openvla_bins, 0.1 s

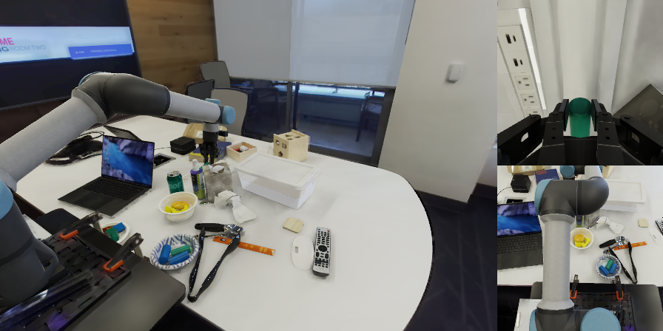R -199 -18 1259, -11 96 27, 80 24 -55, 27. Camera 641, -4 -89 -45

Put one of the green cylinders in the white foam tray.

128 130 129 128 128 128 0
